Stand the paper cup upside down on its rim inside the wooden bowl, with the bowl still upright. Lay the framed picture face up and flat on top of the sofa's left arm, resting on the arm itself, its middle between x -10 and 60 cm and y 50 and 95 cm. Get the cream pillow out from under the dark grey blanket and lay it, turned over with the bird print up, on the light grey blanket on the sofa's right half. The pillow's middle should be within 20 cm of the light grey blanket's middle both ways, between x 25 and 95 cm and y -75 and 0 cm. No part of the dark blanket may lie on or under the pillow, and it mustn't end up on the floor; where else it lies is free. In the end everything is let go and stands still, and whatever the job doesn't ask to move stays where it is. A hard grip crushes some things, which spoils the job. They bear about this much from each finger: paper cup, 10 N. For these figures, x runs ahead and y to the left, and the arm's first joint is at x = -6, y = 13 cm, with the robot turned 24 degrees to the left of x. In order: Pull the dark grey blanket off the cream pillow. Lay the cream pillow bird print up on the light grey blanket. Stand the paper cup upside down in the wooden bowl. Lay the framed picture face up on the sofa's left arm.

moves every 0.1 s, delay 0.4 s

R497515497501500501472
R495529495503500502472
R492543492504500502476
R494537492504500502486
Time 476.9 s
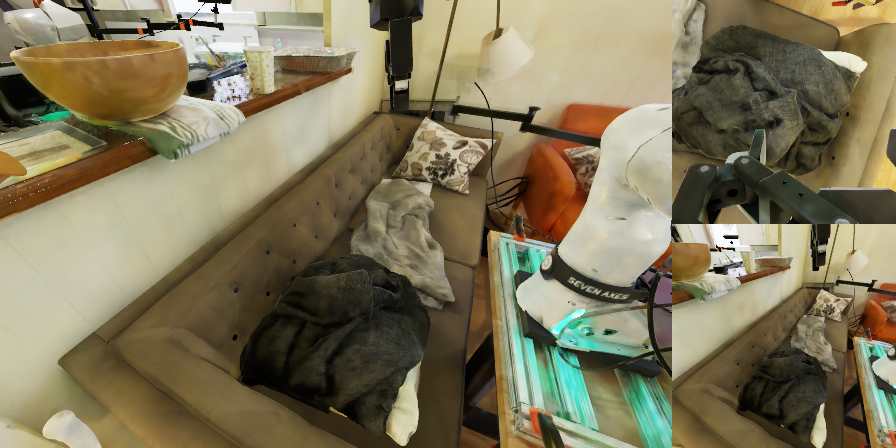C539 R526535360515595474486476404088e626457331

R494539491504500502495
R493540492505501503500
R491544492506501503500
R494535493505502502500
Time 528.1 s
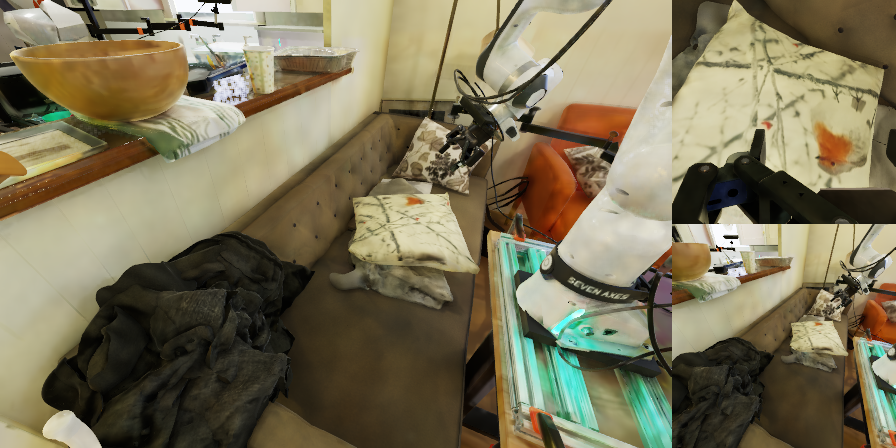C539 R589601456442581510484477596088e606465367

R448474492502504521500
R450475492502504521500
R450476492503504521500
R449477493503504521500
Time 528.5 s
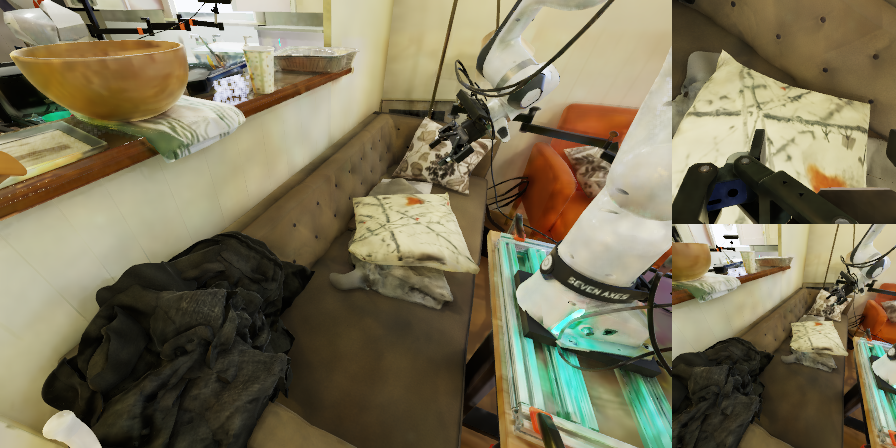C539 R578595456431571512491476597088e607465366

R452479494503504520500
R452482495502504520500
R451485497502504520500
R454488498502504519500
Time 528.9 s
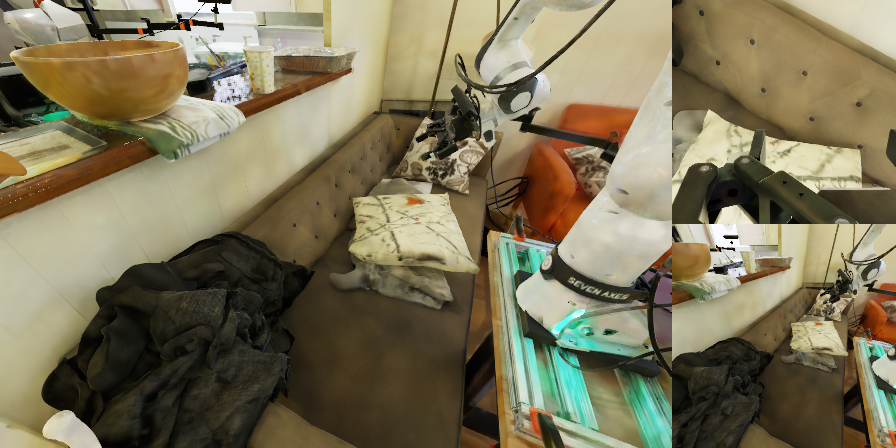C539 R564589456419557515500475597088e606465366

R453490498502505519500
R452490499502505519500
R455491500502505518500
R454491500502505518500
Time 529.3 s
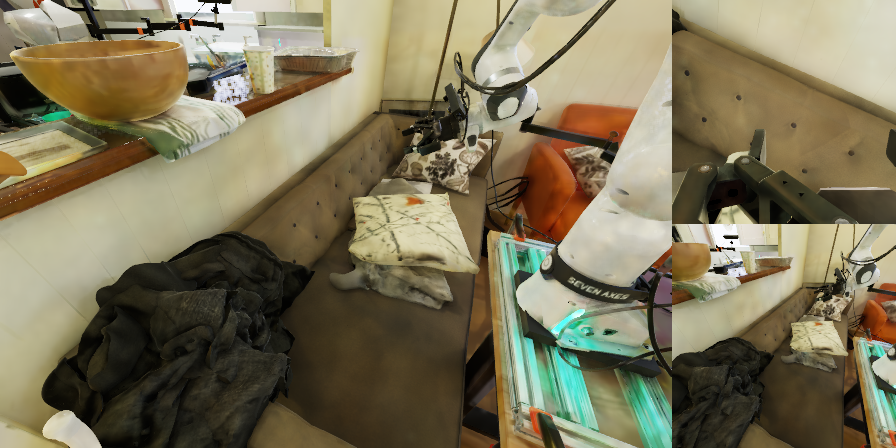C539 R549583455410539519509475596088e604465367

R453490502502505518500
R455490503502505518500
R454490505502505518500
R453490506502505518500
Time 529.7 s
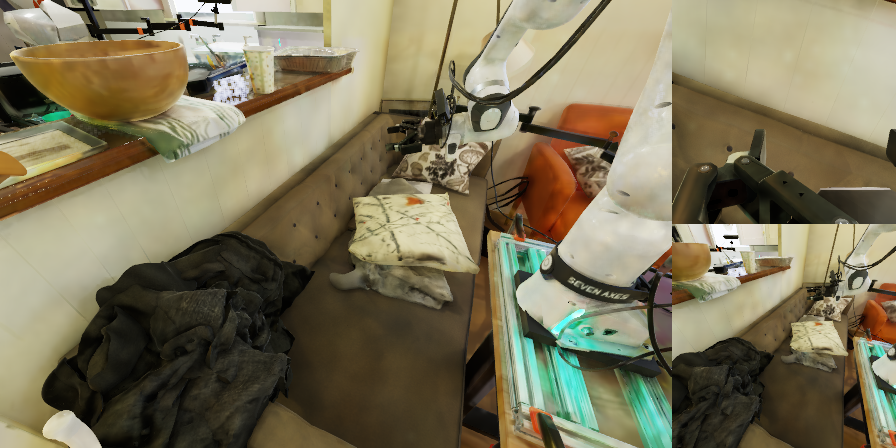C539 R537580455405524522517478596088e600468370

R455491506502505517500
R453492506502506518500
R452491506502506518500
R455492506502506517500
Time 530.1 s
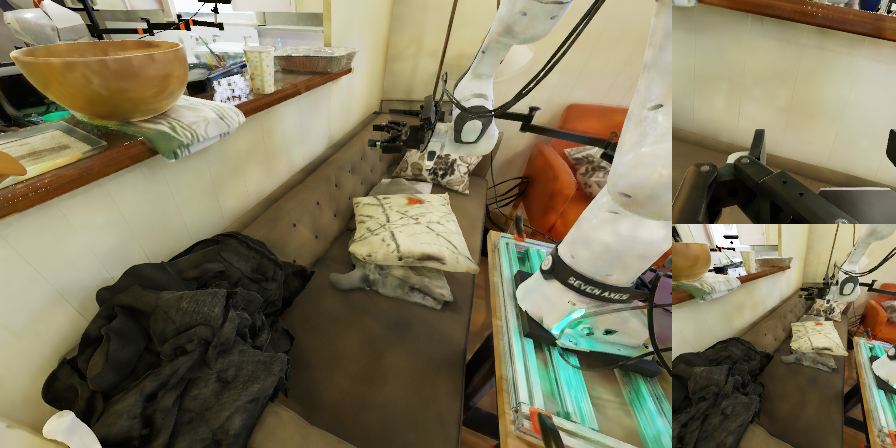C539 R523576455404504526525483595088e594472374

R454493506502506517500
R455492507502506518500
R457493507502506517500
R469496506502505512500
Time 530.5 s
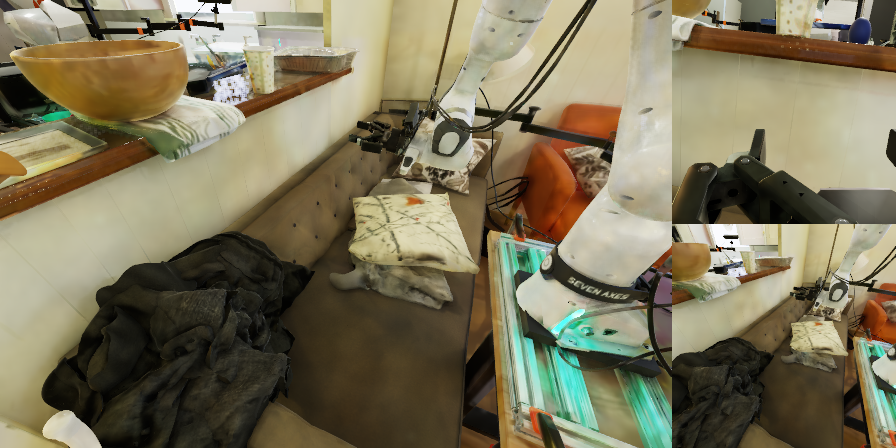C539 R511573456405489530531488594088e589477378

R474498506502505510500
R478496507502505509500
R480495506502505508500
R481496505502504507500e498515512
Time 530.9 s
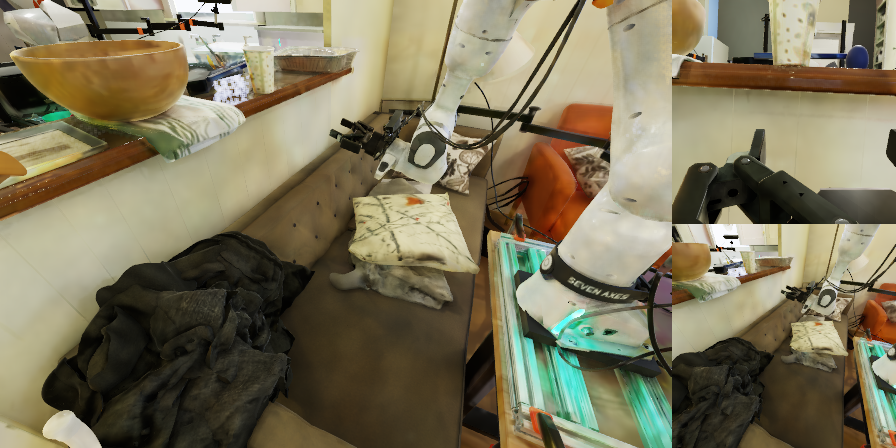C539 R496570456411471534537495593088e582484382

R484497504502504506500e501513513
R488497505502505506500
R491497507502505506500
R492498506502505505500
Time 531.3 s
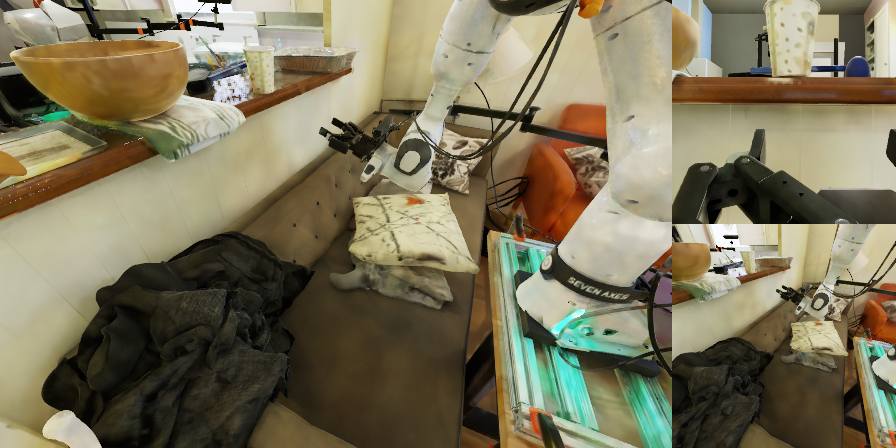C539 R490569457414463536539498592088e579488385

R491498505502505505500e504511512
R492498505501505504500e506510512
R496499505501504503500
R499500505501504502500
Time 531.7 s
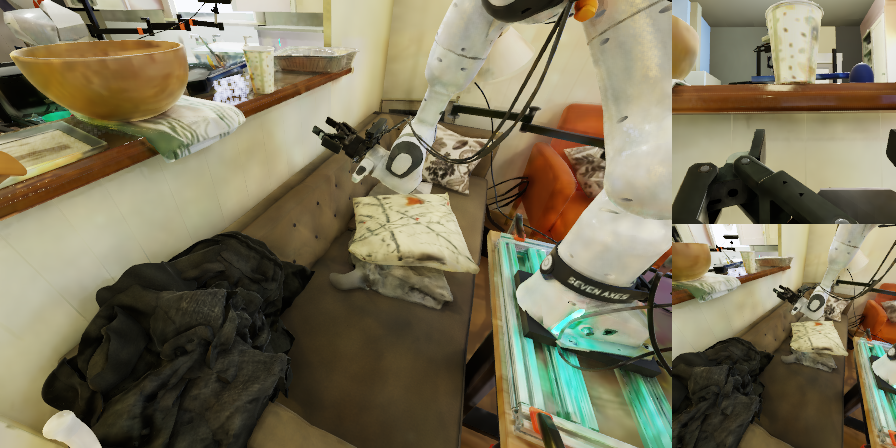C539 R485568457417458536540500592088e579491388

R500501504502503500500
R499500502502503500500
hold
hold
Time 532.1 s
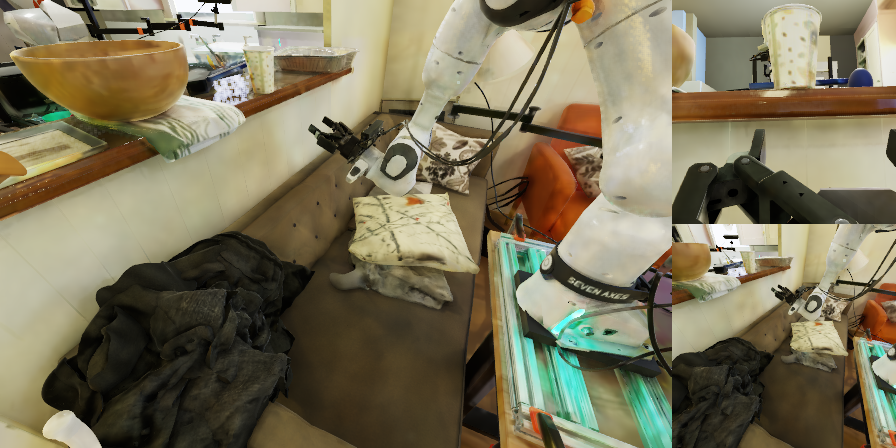C539 R483567458419455538541502591088e580493390

hold
R501501502
R501501502
hold
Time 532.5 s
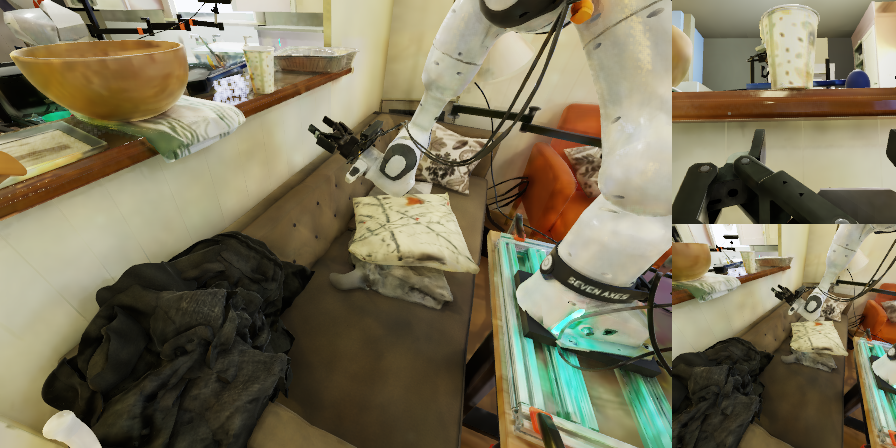C539 R483567458419455538542501591088e580494390

hold
hold
hold
R484487503
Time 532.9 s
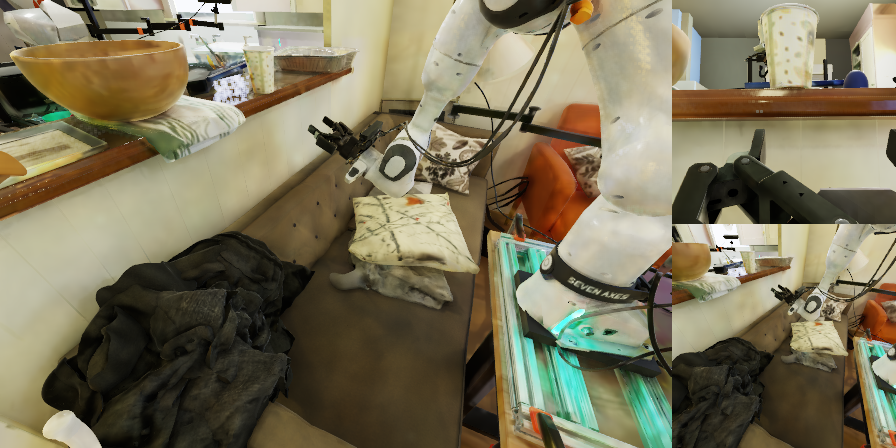C539 R483568459420455539544500590088e580494391

R468474507
R453463510
R445458510500498499500e498493493
R442455510e498494494
R444455511500499499500
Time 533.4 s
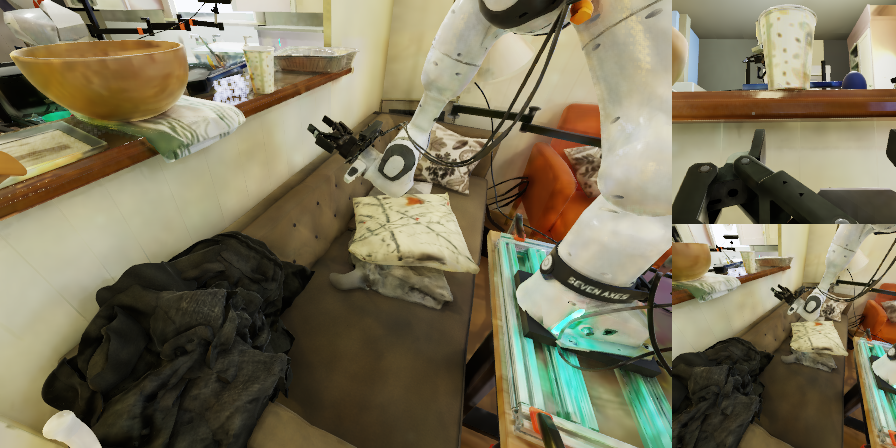C539 R482566459421454539544501590088e580494391

R463469510
R480484507
R492497504
R497504502499500497500
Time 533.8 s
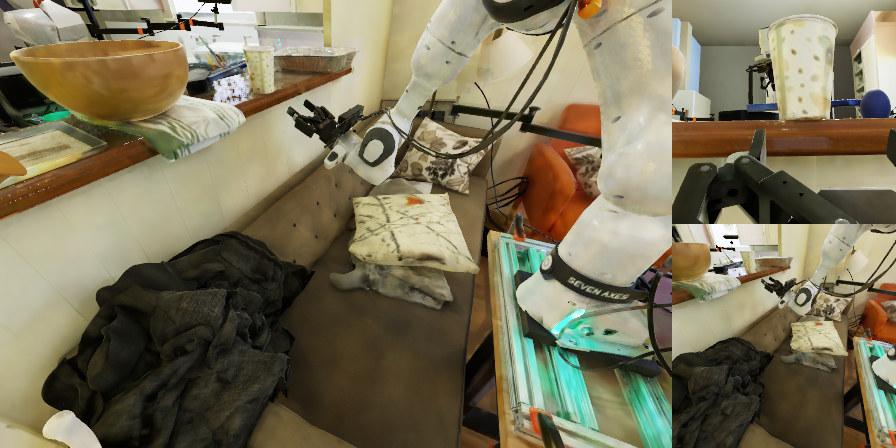C539 R468556462421452538543501590088e579493389

R498504500
hold
hold
hold
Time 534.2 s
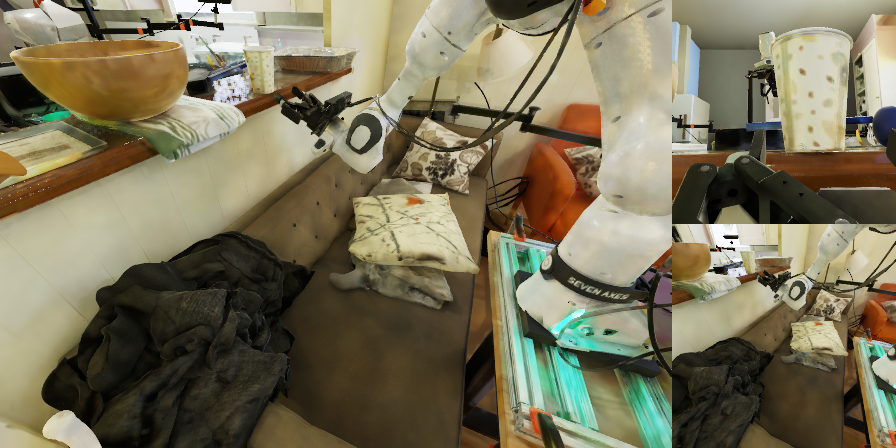C539 R460548464421451538544501590088e578493389

R499498499
R499498499
R500498499
hold
